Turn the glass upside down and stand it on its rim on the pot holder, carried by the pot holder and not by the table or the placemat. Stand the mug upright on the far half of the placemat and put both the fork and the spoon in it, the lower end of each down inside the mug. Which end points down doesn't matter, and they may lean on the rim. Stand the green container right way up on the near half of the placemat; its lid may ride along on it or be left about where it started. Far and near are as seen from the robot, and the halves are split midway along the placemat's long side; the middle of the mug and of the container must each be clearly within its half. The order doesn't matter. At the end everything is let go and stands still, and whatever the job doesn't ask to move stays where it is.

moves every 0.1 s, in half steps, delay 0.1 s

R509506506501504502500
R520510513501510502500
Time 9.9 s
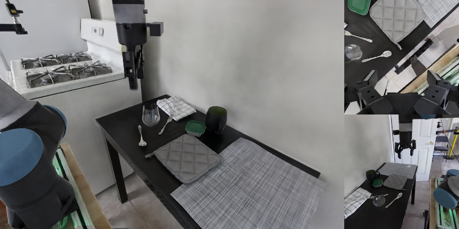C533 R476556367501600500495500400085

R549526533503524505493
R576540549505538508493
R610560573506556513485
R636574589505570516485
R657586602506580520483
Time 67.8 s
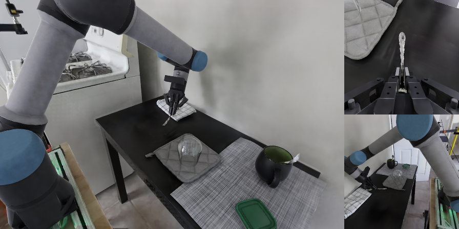C533 R505615424479587456411501545007

R644430369546558464493
R650428363546560461493
R653426361544562458493
R655424360542562454493
R656424357541564453493
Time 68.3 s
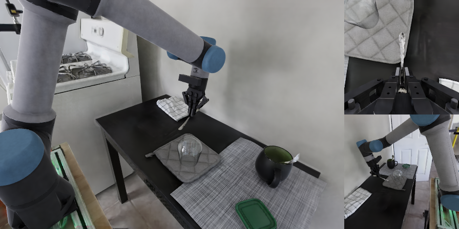C533 R529603403489599487431502572007

R657424356537564450493
R657424356534564448493
R657424356530562446493
R656422354526562444493
R656422354522562441493
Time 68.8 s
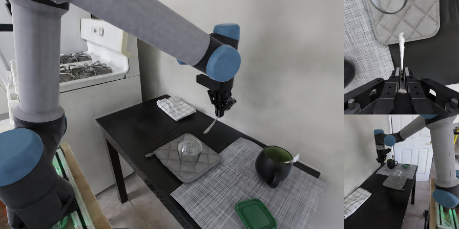C533 R554591382516599505459502591007

R656422354519564441493
R655422352517564440493
R654424354514562439493
R639436365510558444493
R626452378506552449493
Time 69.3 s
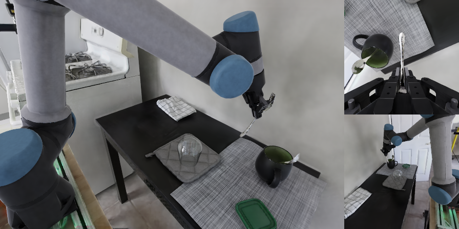C533 R576579364545589504488502599007

R596496404503540463493
R572534426501530471493
R543582452501520483493
R523618469501512490493
R507638481500508496493
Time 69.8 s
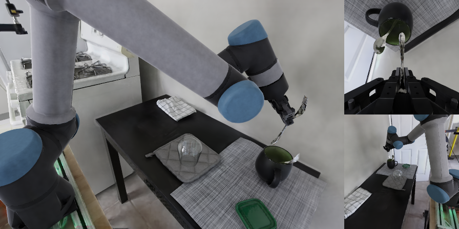C533 R590578350562578495508500600007

R498646489
R495640492
R491632494
R492608495
R492586495
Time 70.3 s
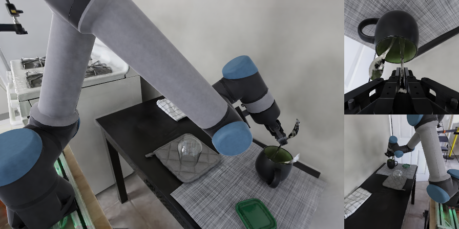C533 R591597349564577494510500599007

R493562497
R493544497
R495532496499500503514
R495524496499500503514
R495520496499500503514
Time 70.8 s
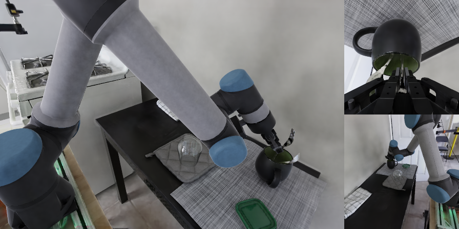C533 R590604349564577493511500599007

R495518496499500503514
R496516498499500503505
R496512498
R497506499
hold
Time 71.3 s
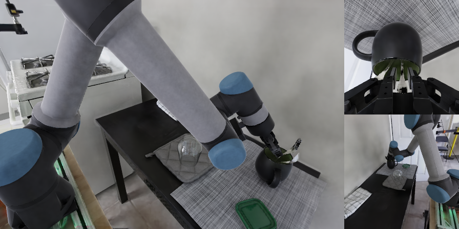C533 R590606349563578493510500599021

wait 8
R502496499
R502496499
hold
hold
hold
R496490500
R491482501
R473456503
R455436504
R440404507501500502530
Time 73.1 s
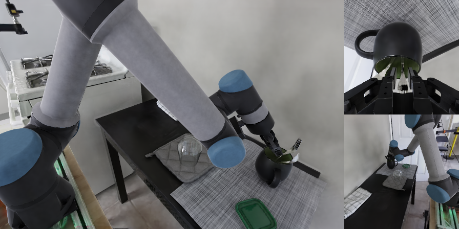C533 R588602349563577493511500599021

R430378509501500502530
R433370509501500502540
R437370509501500502540
R448394507501500502540
R459418507500500500535
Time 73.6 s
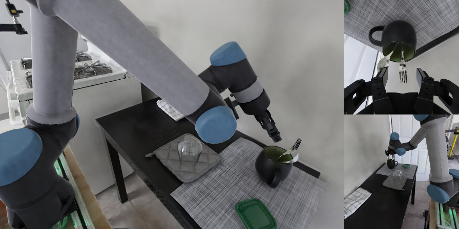C533 R580586349563578494510500599055

R472450504500500500525
R482472505498500501524
R488490503499500503510
R492498503
R495502503
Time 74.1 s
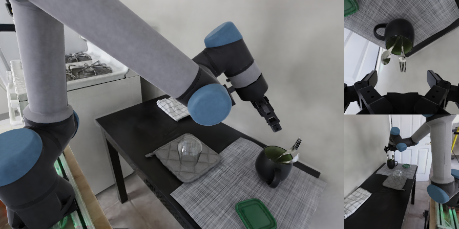C533 R576577350563578493510500599085

R497502502
hold
hold
hold
hold
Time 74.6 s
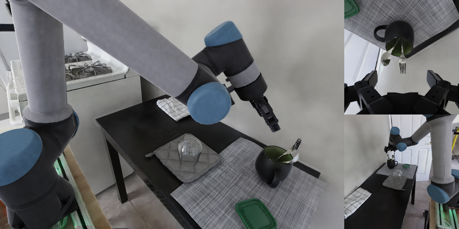C533 R576577350562578493510500599085

hold
hold
hold
hold
hold
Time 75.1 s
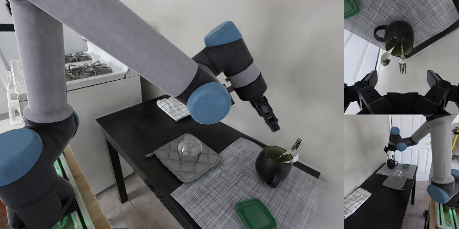C533 R576577350562578493510500599085

hold
hold
hold
hold
hold
